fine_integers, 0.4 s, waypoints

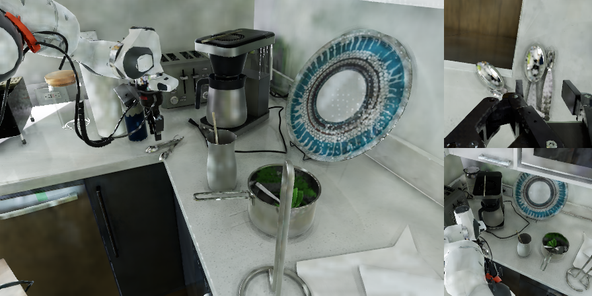R 656 213 57, -3 2 -100, 33 94 1, 47. Camera 142 -562 545, 63 57 -52, 66 -75 -2
65618,21346,5725,-5257,-30674,-179,4734

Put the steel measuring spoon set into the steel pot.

66795,21411,5324,-5283,-30894,63,4731
